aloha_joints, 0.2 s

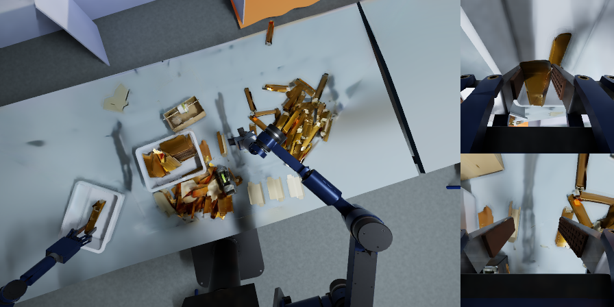R joints 3 60 -52 98 65 29, 658 -218 146, 33 9 -94, 16 -99 -4, 64. L joints 40 -30 -114 38 -36 57, 365 583 116, 32 -19 -93, 51 86 0, 37. Camera 515 -140 1133, 7 -2 -100, -20 -98 0
[0.706, -0.532, -1.989, 0.660, -0.622, 0.997, 0.49, 0.058, 1.044, -0.906, 1.705, 1.128, 0.511, 0.84]

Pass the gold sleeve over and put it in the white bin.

[0.706, -0.532, -1.989, 0.660, -0.622, 0.998, 0.00, -0.054, 1.015, -0.885, 1.613, 1.068, 0.638, 0.84]
